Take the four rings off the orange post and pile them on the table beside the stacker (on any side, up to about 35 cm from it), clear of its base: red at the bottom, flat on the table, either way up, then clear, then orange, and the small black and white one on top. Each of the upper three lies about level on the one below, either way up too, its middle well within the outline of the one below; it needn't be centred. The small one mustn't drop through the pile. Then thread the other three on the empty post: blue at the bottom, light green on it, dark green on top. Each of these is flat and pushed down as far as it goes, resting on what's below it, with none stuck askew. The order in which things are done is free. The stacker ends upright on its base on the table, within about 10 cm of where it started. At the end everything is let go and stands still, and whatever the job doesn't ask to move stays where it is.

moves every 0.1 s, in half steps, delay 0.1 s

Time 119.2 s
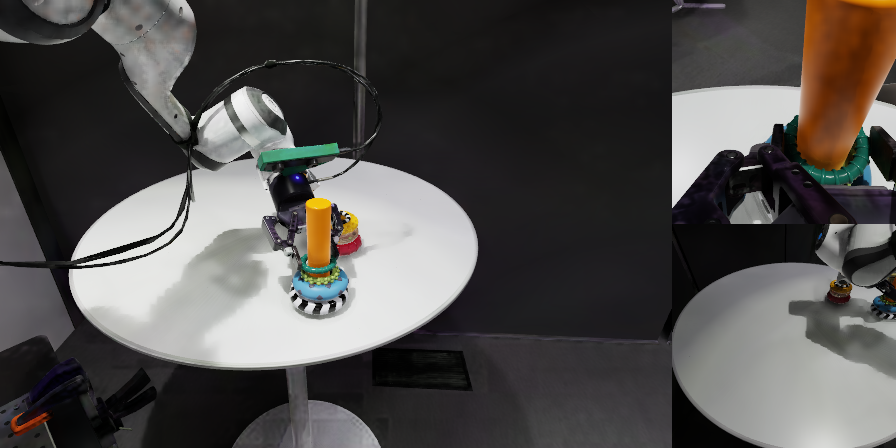C529 R494601398536551422410498457065e420497366

R503508499
R499506497
R497506497
R495504496
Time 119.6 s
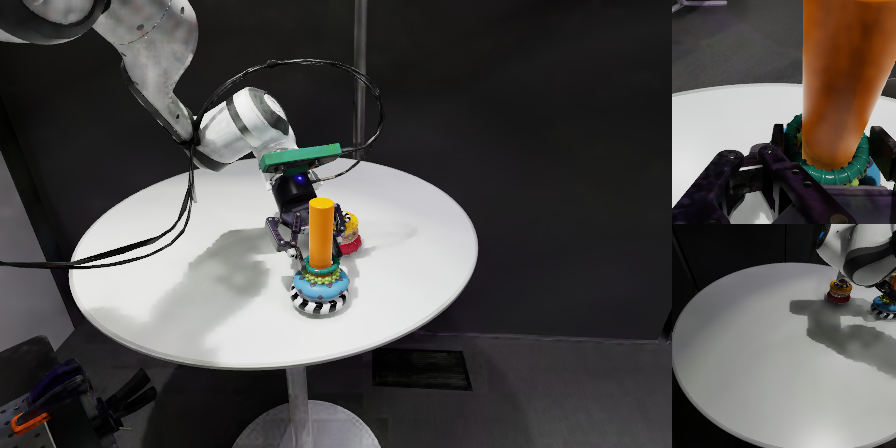C529 R495602398537553423410500457065e421497366

R495504496
R495502496
R494500498
R496500499
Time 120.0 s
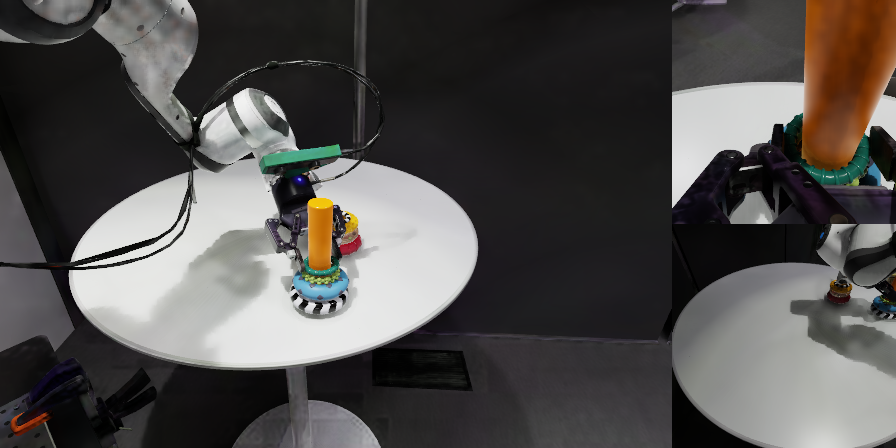C529 R495602398536553423410500457065e421497366

hold
hold
R500498500500500500514
R500496500500500500513
